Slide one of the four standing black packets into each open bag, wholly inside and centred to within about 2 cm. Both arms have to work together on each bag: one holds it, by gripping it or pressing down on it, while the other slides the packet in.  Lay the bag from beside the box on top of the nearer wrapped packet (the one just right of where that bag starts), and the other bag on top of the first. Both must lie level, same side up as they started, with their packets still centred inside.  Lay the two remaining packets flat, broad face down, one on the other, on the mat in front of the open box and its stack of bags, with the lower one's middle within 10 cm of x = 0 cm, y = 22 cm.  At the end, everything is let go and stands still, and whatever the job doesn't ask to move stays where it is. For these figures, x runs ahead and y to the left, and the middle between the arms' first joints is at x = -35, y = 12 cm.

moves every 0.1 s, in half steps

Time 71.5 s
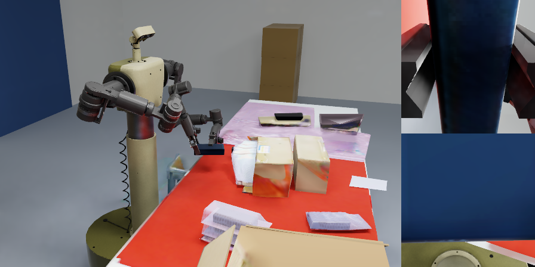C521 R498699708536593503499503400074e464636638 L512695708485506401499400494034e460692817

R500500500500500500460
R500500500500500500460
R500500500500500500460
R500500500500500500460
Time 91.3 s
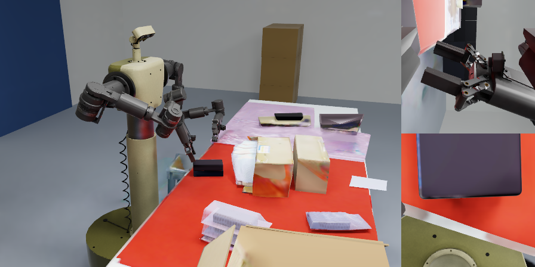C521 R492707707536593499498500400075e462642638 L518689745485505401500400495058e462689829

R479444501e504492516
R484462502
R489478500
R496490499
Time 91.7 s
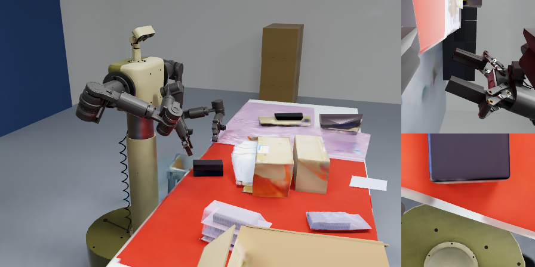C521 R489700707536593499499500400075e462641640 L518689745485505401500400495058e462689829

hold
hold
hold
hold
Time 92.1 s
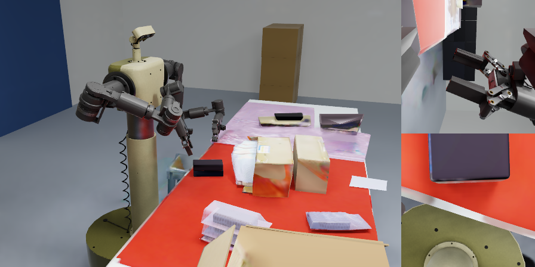C521 R489700707536593499499500400075e462640640 L518689745485505401500400495058e462689829

hold
hold
hold
hold
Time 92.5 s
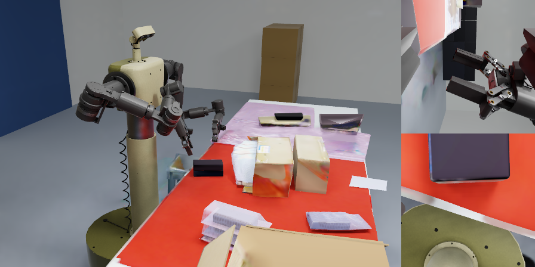C521 R489700707536593499499500400075e462640640 L518689745485505401500400495058e462689829

hold
hold
hold
hold
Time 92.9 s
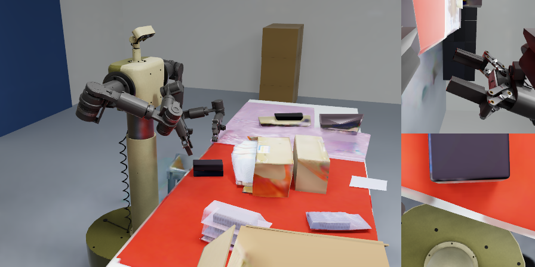C521 R489700707536593499498500400075e462640640 L518689745485505401500400495058e462689829

done
